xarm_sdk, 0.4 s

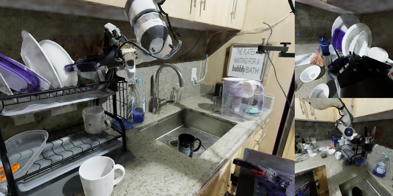R 720 229 392, 65 72 -23, 76 -64 15, 8. Camera 221 576 470, 49 -82 -30, -86 -52 2
arm.set_servo_cartesian([719.8, 228.5, 391.9, 147.1, -74.1, 81.8])
arm.set_gripper_position(81)

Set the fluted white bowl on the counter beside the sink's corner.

arm.set_servo_cartesian([662.4, 227.5, 427.8, 109.6, -73.6, 121.0])
arm.set_gripper_position(2)
